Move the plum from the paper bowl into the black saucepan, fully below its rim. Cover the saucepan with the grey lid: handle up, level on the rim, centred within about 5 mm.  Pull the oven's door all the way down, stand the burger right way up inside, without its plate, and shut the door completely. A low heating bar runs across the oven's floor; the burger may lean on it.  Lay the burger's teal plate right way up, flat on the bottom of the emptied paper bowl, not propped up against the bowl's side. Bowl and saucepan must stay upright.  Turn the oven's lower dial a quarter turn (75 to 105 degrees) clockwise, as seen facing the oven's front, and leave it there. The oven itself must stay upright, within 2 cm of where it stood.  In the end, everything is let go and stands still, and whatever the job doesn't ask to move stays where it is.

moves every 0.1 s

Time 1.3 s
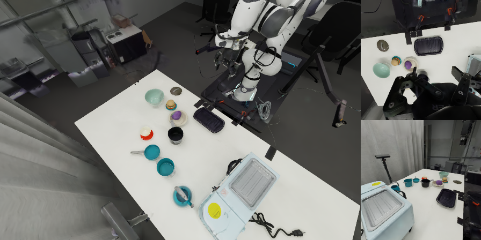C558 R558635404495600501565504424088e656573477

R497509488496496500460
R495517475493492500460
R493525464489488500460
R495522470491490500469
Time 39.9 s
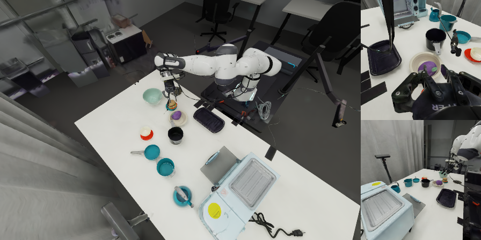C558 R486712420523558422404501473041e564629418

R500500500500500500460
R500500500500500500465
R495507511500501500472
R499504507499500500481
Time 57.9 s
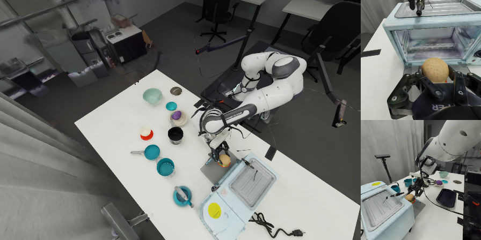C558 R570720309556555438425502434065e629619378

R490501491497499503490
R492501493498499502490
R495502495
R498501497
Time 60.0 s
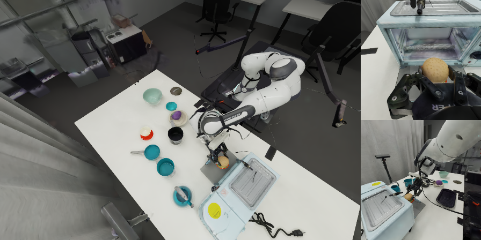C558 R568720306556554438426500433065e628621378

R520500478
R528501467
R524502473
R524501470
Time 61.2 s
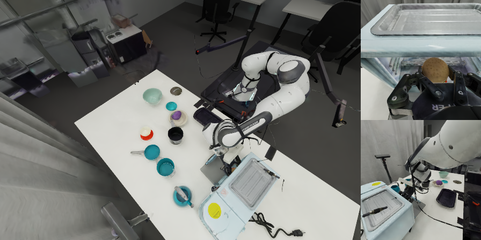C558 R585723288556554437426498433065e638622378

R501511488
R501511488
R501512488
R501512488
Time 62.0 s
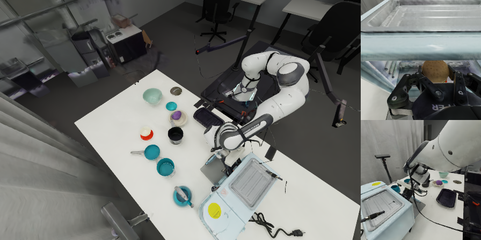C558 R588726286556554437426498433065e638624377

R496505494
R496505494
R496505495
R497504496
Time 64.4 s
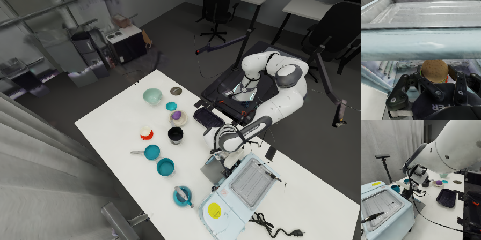C558 R587727284556555438426500433072e637626376

R500499501500500500516
R500499501500500500507
hold
hold
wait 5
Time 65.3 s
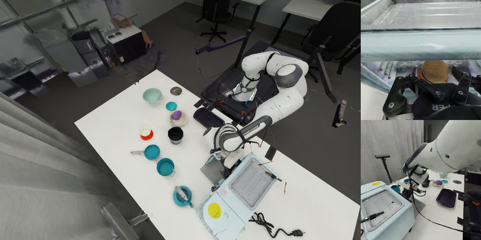C558 R587727284556555437426500433088e637625376

R491496511
R481491522
R480490524
R475487530
R474487534
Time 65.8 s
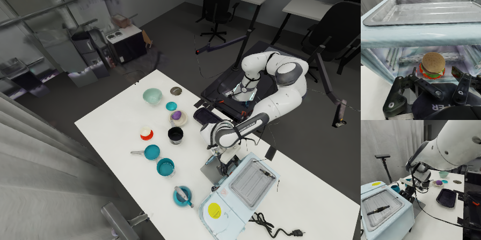C558 R582725290555555438425501434088e636624377

R478489531
R480492536499498501500
R483496540
R484498544500498502500
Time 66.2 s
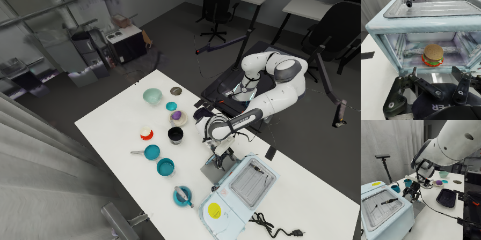C558 R575723301555556438425501434088e633621378

R488499534
R488499535
R488499538500499502500
R486499544
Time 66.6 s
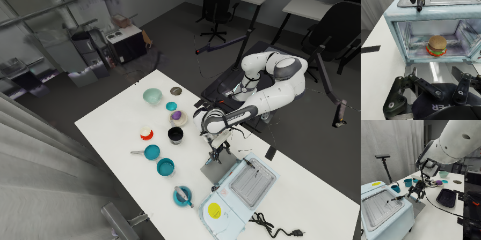C558 R572724312555557439425501434088e632620378

R488498535
R493500536501499503500
R498503537503498505500
R503506542505498507500
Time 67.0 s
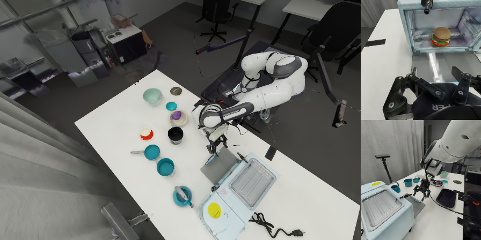C558 R570726324554559440425501434088e632618379

R504504533504498506500
R505505534505499507500
R505507536505499508500
R504509542506499509500
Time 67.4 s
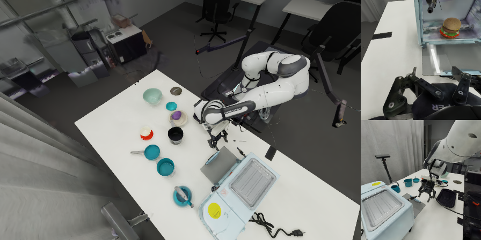C558 R573728335552564444425502433088e636617379

R501507533505499508500
R500509534505499508500
R500511535505499509500
R500514540506499510500
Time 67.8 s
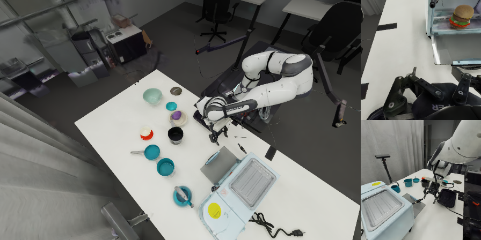C558 R575732345550569447425503433088e640617380

R500524529505499509500
R499533517503499507500
R498538501501499506500
R497542491500499505500
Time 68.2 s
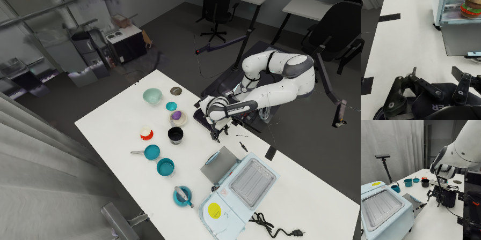C558 R579739352547572449425503434088e643618379

R497534486500499505500
R497525482501499505500
R496516479501499505500
R497510476501499505500
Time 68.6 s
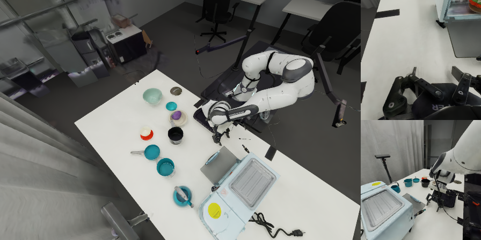C558 R583745349548572450426502433088e644621379

R498500476501500505500
R499493476501500504500
R498475479501501504500
R495459482500502504500
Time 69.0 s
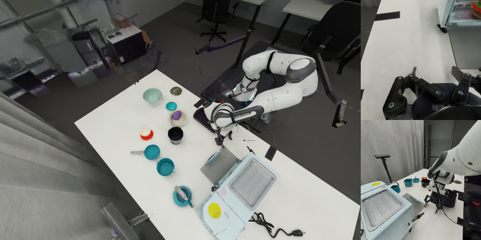C558 R586744345548573451427502432088e649619380

R495446482500502504500
R501439481500502503500
R508440477
R513443473
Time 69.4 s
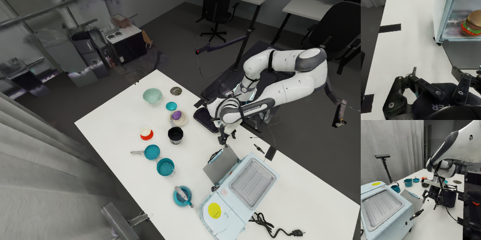C558 R588728340546574451427501432088e656611385

R518449469
R521454466
R522463465
R520470466
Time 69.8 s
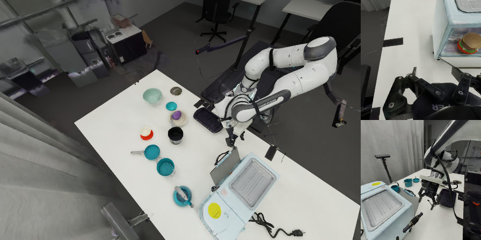C558 R596718333547574451427501432088e663604392

R516477470
R507483477
R502486478499502503500
R500487478499502502500
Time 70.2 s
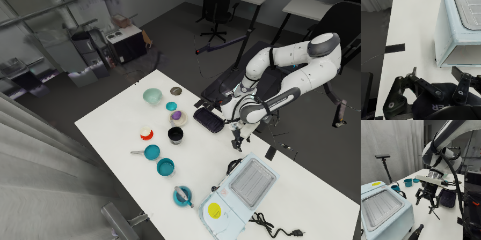C558 R603714328547574452427502432088e667602396

R499487476498502502500
R499486475498502503500
R498487475498502503500
R498487476498502503500
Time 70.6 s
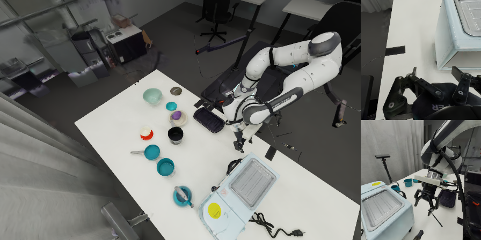C558 R605713325547574453427503432088e669602397

R498488476498502503500
R498488476497502503500
R497488477497502503500
R495489479497502503500
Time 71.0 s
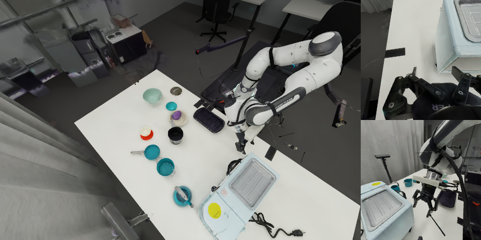C558 R607713323547574452427502432088e670602398

R494489481498502503500
R492490482498502502500
R492490483498502502500
R492490483498502503500
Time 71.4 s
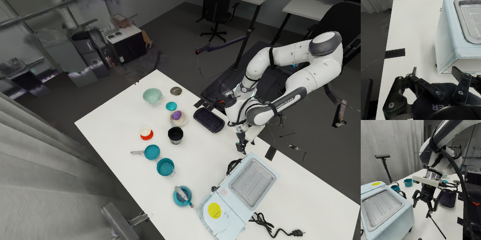C558 R608713323547575452427503432088e670602398

R491490484498501503500
R493491486498501502500
R495493490
R497497495
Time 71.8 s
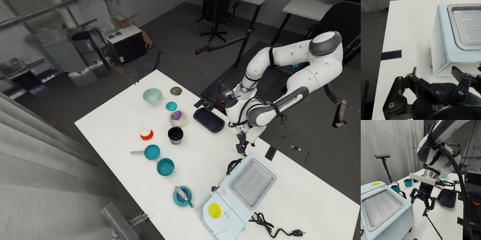C558 R606710319544575451426500433088e670602398

R499499498
R500500500
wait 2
R489487512500499500500
R477474524500497501500
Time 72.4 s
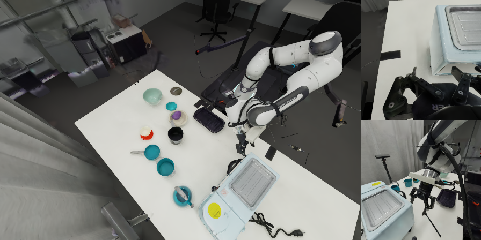C558 R604709319543575450426499433088e669601398

R467477534502491504500
R465484540504485505500
R473495535504484504500
R474502533504482505500
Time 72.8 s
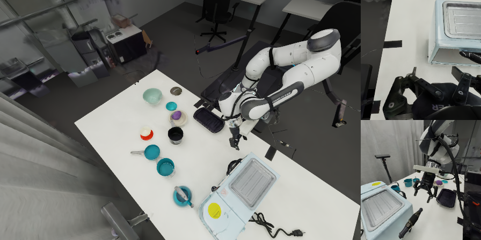C558 R594704327543578455431497428088e665600397

R473506532505480506500
R477507528505481506500
R474508529507480507500
R471511532508479508500
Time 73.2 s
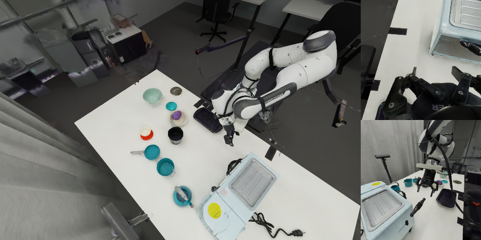C558 R584704335544583465444494417088e658600394

R474512529508480508500
R472514531508480508500
R470515534509479508500
R474515531509481507500
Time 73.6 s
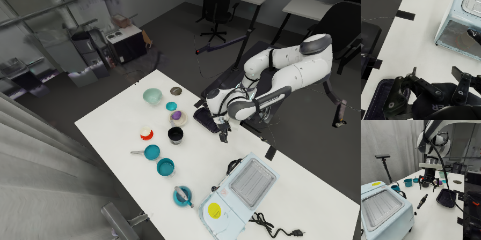C558 R574705342541588475459493409088e654602390

R471515533509480507500
R469515535510478508500
R473514532510480507500e492529480
R471514533510480507500
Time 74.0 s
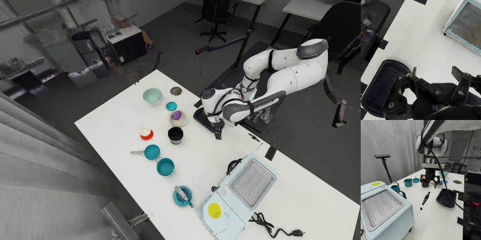C558 R565707349537592485474495403088e650606387

R469514535510479508500
R472513533510481507500
R469514534510481507500
R466514536510479508500
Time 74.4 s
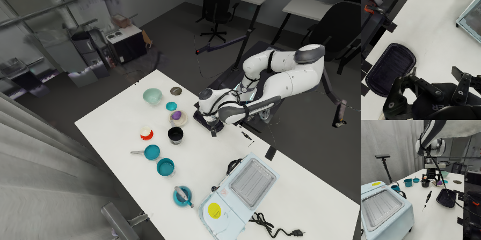C558 R556708356531595495490498400088e647610384

R469513532510481508500
R466513534510481508500
R464513535511480509500
R468512532510481508500
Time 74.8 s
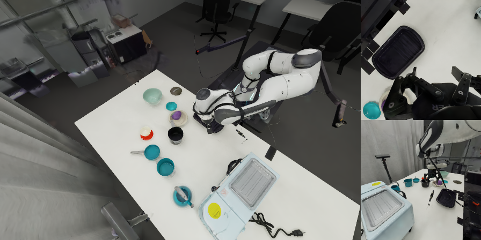C558 R546710364523597504506503400088e645614382

R466513534510480508500
R465513536511479509500
R468512533510482508500e498529488
R467512534510481508500
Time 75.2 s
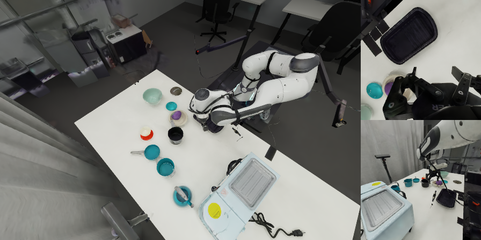C558 R538712370515598510520507402088e643617380

R464512537511480508500
R468511534510482508500
R466511536511481508500
R465511538511480508500
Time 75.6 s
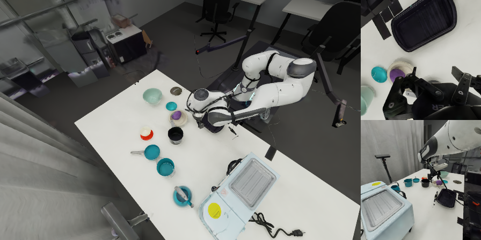C558 R527714377503598517536515408088e642622378

R469510535510482507500
R468510538510482508500
R466510539510481508500
R470509536509482508500
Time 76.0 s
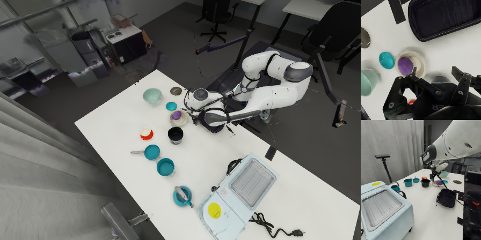C558 R517715385491597523549524416088e640626376

R469510536509482508500
R470510535509482508500
R471509533509483507500
R480507527507487505500
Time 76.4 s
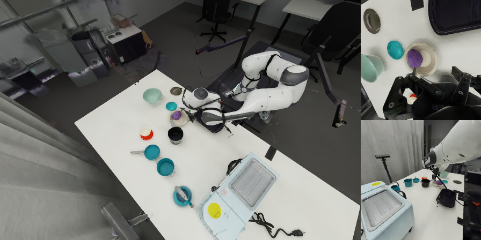C558 R509717391481595525558531425088e638629375

R482506524507489504500
R484505522506490504500e499521496
R485505521506490504500
R486506521506491504500
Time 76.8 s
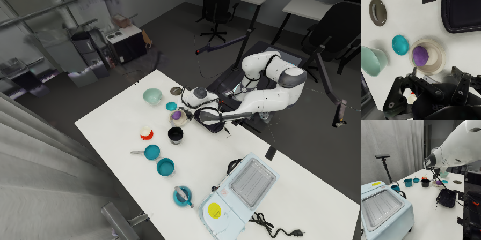C558 R503717395475593525563536431088e636631375

R488506520506492504500
R490505518506492503500
R491504517505493503500
R491504517505493502500
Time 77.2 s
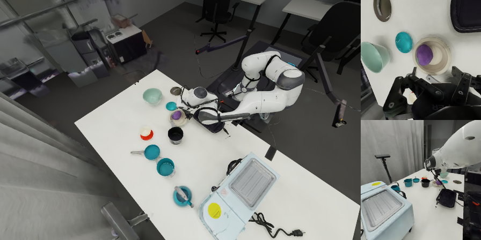C558 R500718397471592526565539435088e636633374

R491504517505493502500
R493504516505494502500
R495503514505496501500
R498503512504497501500
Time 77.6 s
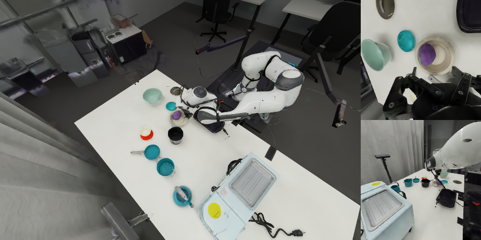C558 R499718399469592526567540437088e635634374

R499503511504497501500
R499503511504497501500
R499503511504497501500
R499502510504497501500
